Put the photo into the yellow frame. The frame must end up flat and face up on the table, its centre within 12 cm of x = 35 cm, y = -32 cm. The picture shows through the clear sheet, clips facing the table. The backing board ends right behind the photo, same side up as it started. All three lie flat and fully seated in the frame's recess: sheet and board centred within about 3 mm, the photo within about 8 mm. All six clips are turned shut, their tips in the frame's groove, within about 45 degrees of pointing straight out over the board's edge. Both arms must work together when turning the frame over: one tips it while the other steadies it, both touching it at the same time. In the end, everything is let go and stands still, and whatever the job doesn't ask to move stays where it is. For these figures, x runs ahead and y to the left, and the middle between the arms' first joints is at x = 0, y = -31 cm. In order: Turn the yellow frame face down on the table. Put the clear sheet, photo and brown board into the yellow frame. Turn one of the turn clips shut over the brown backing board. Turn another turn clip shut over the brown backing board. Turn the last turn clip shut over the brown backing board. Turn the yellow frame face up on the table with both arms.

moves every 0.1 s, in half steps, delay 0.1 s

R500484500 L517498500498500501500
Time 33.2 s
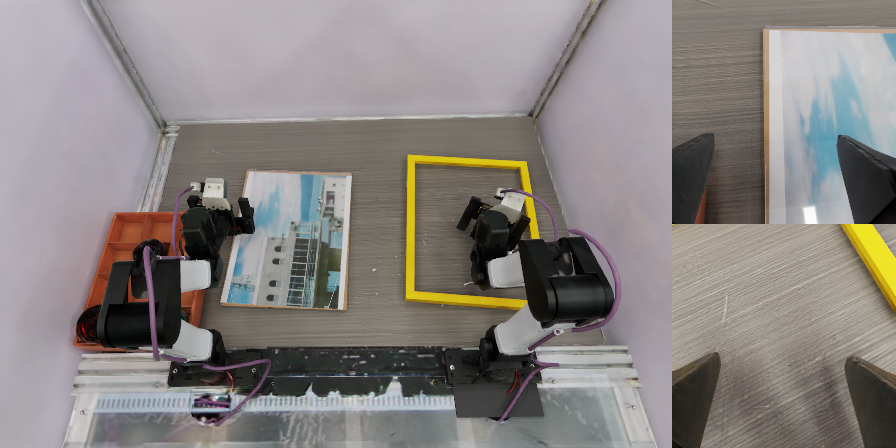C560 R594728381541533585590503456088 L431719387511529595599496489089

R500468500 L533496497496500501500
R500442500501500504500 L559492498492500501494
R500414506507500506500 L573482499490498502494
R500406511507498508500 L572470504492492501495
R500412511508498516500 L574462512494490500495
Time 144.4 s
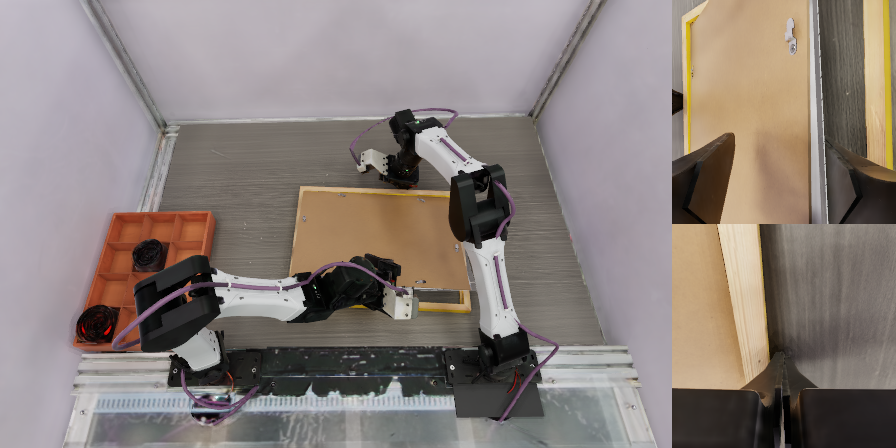C560 R540737410475596510508492599000 L527716337579551535492564424060

R487488490 L458556514491492516500
R487488490 L460552518493490516500
R487488490 L461548520495490515500
R487488490 L460544524498488516500
R487488490 L460540524500488515500
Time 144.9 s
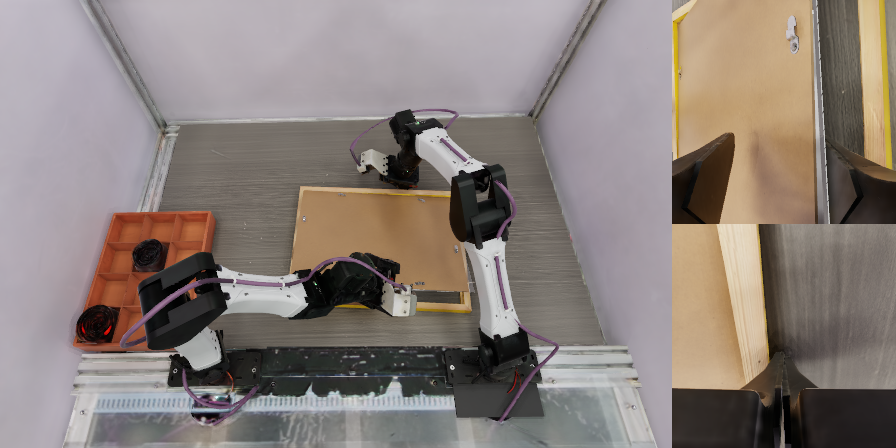C560 R540737410475596510508492599000 L527719338579552532491562422061

R487488490 L459538523500486515500
R487488490 L461536520500486515500
R487488488 L462534513500488515500
R487488488 L464532512500488515500
R489488489 L464532512500488515500
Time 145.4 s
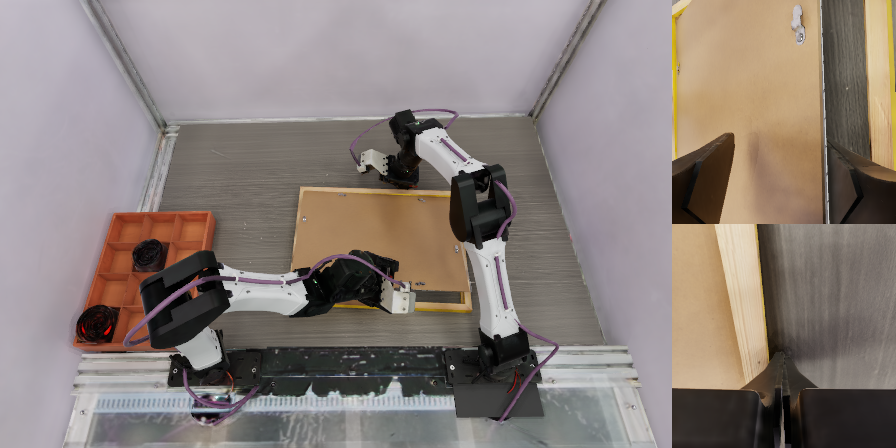C560 R540737410475596511508491599000 L527720339579553532491561421061

R489488487 L464532512499488513500
R489488487 L467532509499490513500
R489488487 L471530507498492512500
R489488487 L471526507500492511500
R489488487 L477522507499494509500
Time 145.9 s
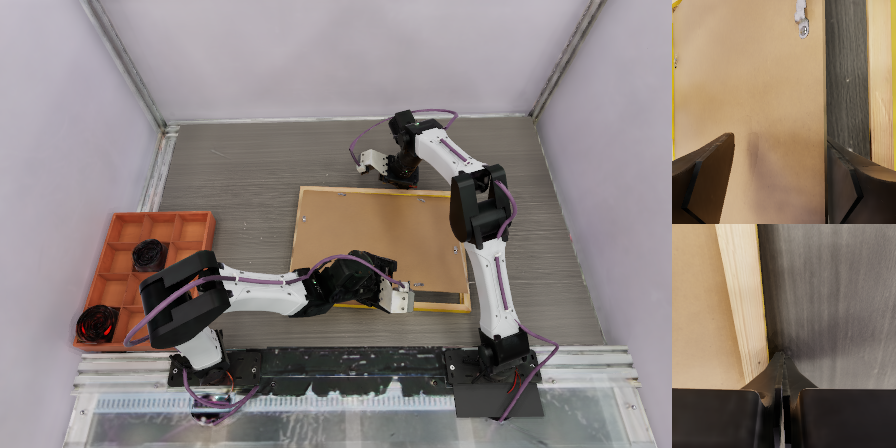C560 R540737410475596511509491599000 L525721340577555534491561421061

R489488487 L484514504500494506500
R490488487 L495502504
R490488487 L501496504
R490488487 L505494502
R490488487 L505492502
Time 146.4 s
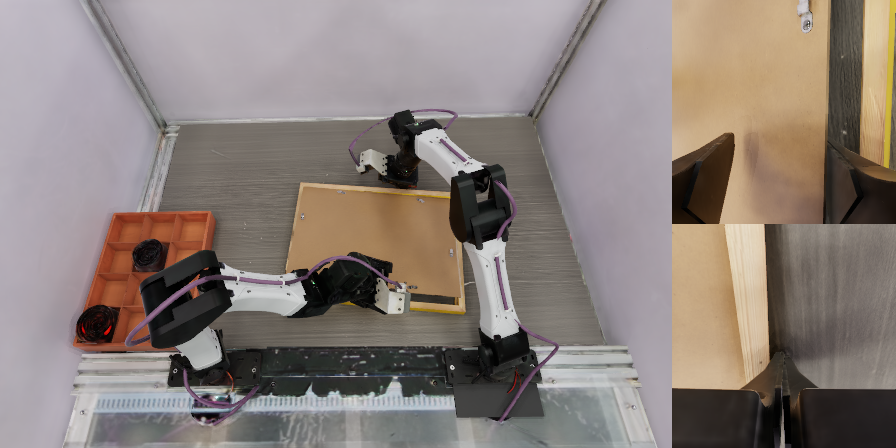C560 R539737410475596512509490599000 L522724340573559535490560421061

R490488487 L505492502
R490488487 L505492502
R490488487 L505492502
R490488487 L504494499497500497500
R490488487 L505496496493500498500
R491488488 L504500488484500498500
R491488488 L503504480474500500500
R492488490 L506506472466502501500
R493490494 L513502467461504498500
R496488495 L519498462457508495500
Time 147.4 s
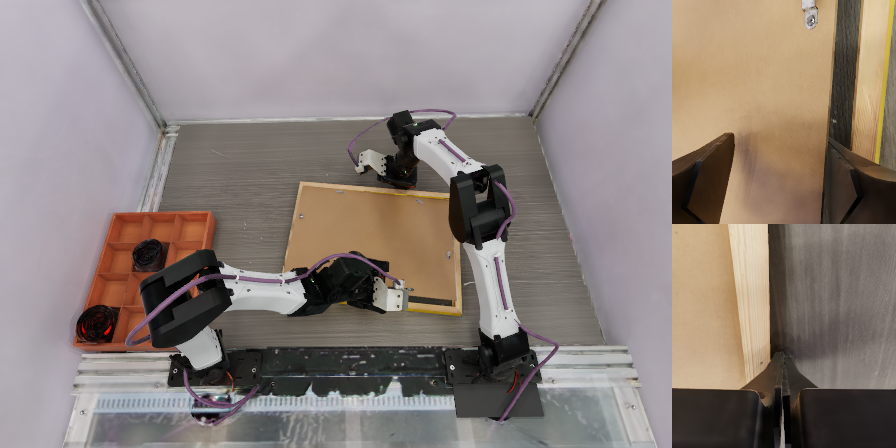C560 R539737410476596512509490599000 L519727340569564534492554416061

R497488497 L522496457454510492500
R497488497 L523498450455512494500
R497488497 L524498445459514495500
R497488497 L522498446464514495500
R497488497 L522500442465514494500
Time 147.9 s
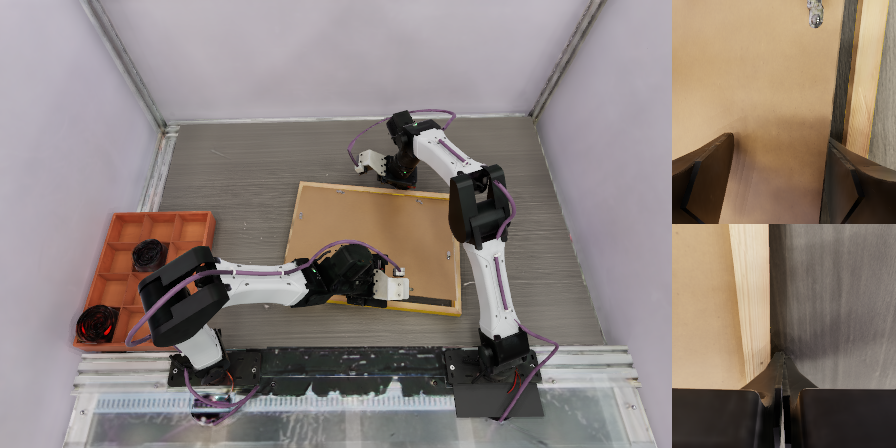C560 R539737409476596511509491599000 L518727340568568527494542409062

R497488499 L521500438467514494500
R496490500 L520500436467514494500
R496492501 L520500436469514493500
R497494503 L519500434467514494500
R497496503 L519500434469514493500
